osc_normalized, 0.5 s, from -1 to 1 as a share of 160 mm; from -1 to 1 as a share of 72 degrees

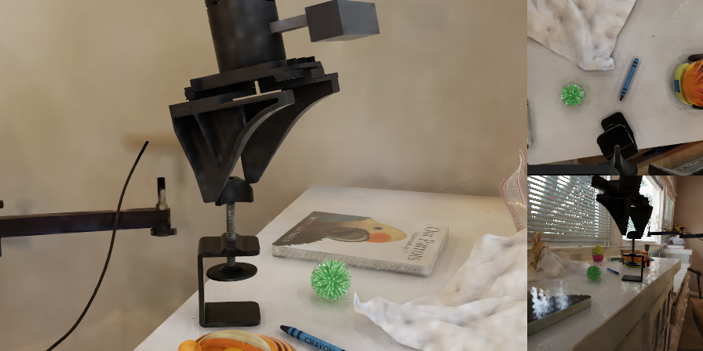R 389 102 129, 20 -8 -98, -43 -90 -1, 73. Camera 421 -465 253, 0 98 -21, 100 0 0

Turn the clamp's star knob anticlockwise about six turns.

[-0.027, -0.005, -0.007, 0.013, -0.006, -0.573, 0.05]
